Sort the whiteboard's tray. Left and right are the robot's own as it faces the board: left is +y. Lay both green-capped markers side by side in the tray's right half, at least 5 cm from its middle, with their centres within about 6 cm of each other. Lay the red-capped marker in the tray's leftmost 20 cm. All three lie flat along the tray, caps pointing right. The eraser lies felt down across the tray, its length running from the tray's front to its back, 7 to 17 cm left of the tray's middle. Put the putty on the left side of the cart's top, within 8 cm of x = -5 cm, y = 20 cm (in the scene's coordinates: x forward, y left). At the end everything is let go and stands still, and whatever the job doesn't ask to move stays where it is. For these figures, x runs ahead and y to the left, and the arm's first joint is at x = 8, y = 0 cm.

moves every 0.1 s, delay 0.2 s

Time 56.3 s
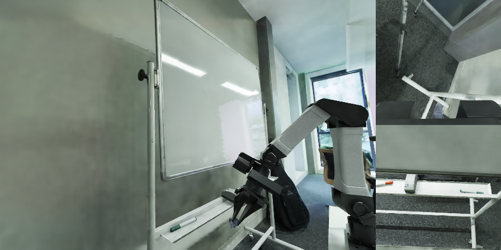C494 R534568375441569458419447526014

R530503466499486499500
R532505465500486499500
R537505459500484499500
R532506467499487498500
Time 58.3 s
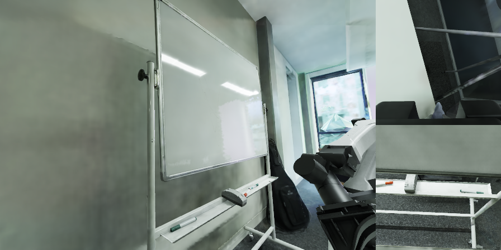C494 R576563326477561424434433466014

R537514488502488496500
R537515490503488496500
R539514489503487497500
R531515494503491497500
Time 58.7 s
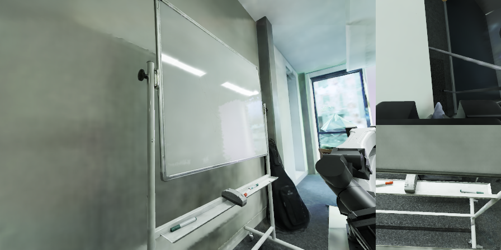C494 R588562317491558419445429456014

R529515497504491498500
R529515497504491498500
R536516494505487498500
R538517494505486497500
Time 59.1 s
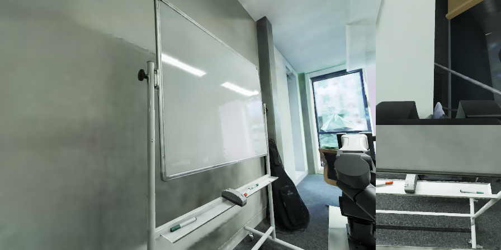C494 R598561312503555416455426450014

R528518497507490496500
R521519498509493496500
R511520499511497495500
R504520500511500495500
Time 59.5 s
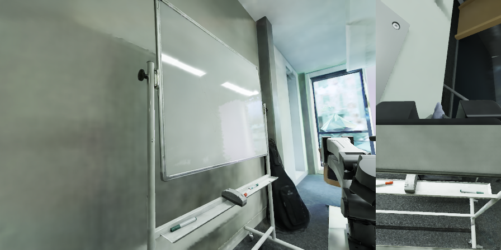C494 R611562308521555419466427441014

R497515499509503497500
R494509497507503498500
R493506496506503499500
R493505495506503499500
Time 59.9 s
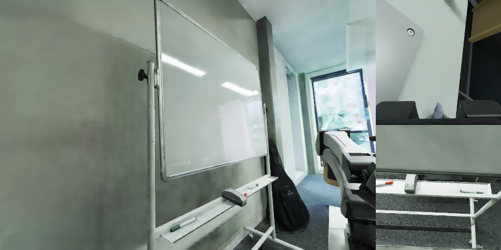C494 R615568308528562427464436432014

R492503494505503499500
R492502494505503500500
R493502494505502500500
R493503494504502500500
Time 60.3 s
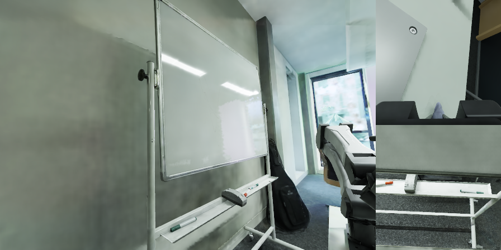C494 R615572308530566432461443428014

R493503494504502500500
R494504495504502500500
R494503495504502500500
R494502494503502501500
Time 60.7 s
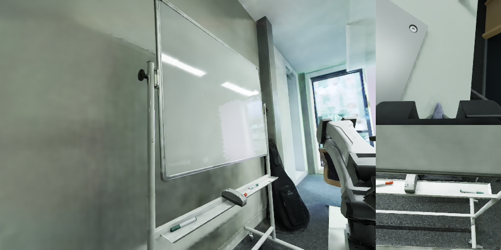C494 R614574307533569436459449424014

R494502494503502501500
R494503495503502501500
R493503495504503501500
R493503495504503501500
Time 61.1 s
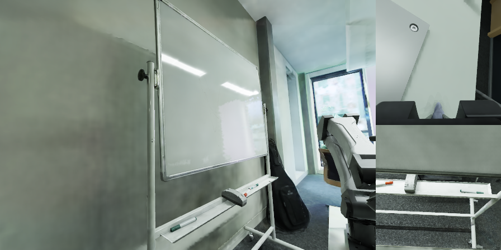C494 R615576307534571438458452422014

R493502495503502501500
R493503496503502501500
R494502497502502502500
R494500497501502502500
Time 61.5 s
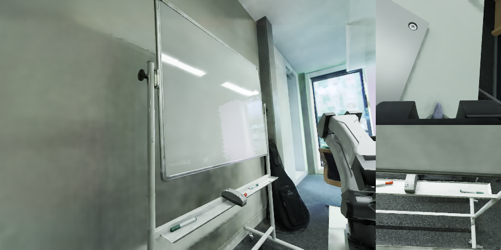C494 R615577306535572441457456421014

R494499497501502503500
R494499498501502502500
R494499498501502502500
R494499498501502502500
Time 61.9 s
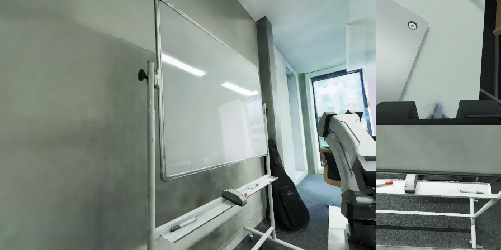C494 R614578306536573441457457421014

R495500499
R497501500
R498501500
hold
